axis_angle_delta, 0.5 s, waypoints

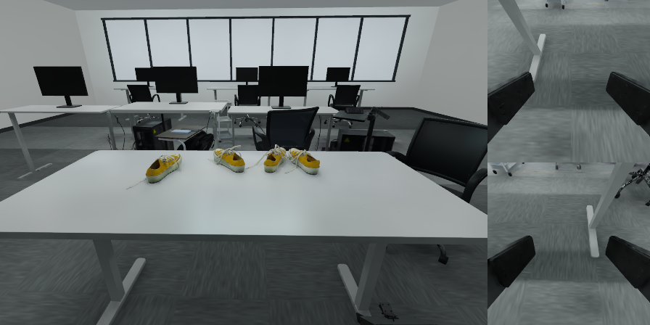R 615 -403 -276, 73 -2 -69, -1 -100 1, 86. L 570 393 -318, 73 0 -68, -2 -100 -2, 86. Base. Head 0 23. Camera 138 1 434, 93 0 -38, 0 -100 0

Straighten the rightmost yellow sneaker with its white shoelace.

right position: 0.0 0.0 2.5
left position: 0.0 0.1 2.4
